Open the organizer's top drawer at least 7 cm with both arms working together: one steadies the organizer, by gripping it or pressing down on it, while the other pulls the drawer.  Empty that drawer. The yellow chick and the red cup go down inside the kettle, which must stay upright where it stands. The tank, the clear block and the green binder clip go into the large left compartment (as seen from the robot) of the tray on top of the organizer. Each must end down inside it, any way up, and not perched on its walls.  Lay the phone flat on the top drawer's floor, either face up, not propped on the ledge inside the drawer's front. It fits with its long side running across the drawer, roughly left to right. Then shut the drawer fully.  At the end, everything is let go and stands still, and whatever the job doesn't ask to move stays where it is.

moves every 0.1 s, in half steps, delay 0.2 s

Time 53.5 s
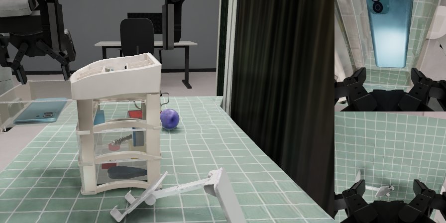C516 R486506314500600500402500483085e374411343 L431528403501594535402507483079e341417445

L462480474485444485500
L458508472484436482500
L463512470482434480500
L463514470480436480500
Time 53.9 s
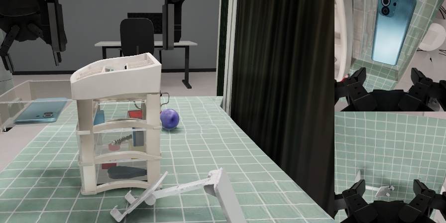C516 R486506314500600500402500483085e374411343 L425522398499596527415513449079e332421445

L463514470482436478500
L463514470482434478500
L463514468482434480500
L468522473482434480500
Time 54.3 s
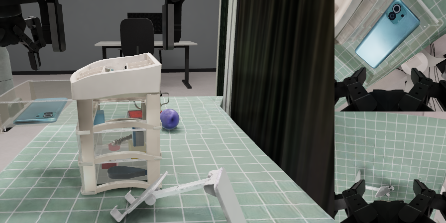C516 R486506314500600500402500483085e374411343 L418525392503599514453514413079e319427443

L472528477482434478500
L487540487482440478506
L496548496484446480506
L526538504491468489500
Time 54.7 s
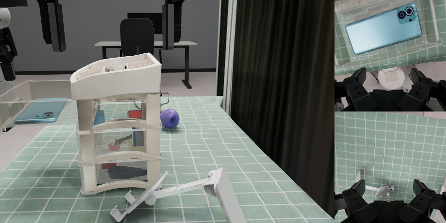C516 R486506314500600500402500483085e374411343 L412531387513599506502505400081e307436442

L548520507496490496500
L570504505499498494500
L572506507499500490500
L569506509502502484500
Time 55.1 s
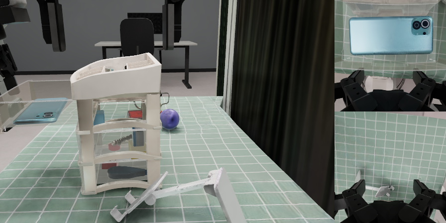C516 R486506314500600500402500483085e374411343 L421537389518598504517501401085e306440437

L568504508502502484500
L573502509502500484500
L573504509502500484500
L566504508501500486500
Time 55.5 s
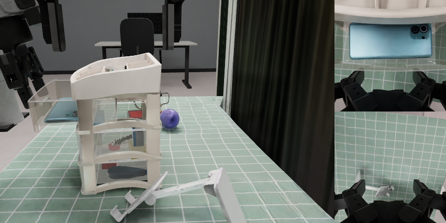C516 R486506314500600500402500483085e374411343 L435538391529596506517501401085e313440429

L556504505501502488500
L540500504501502492500
L528500501
L520498500
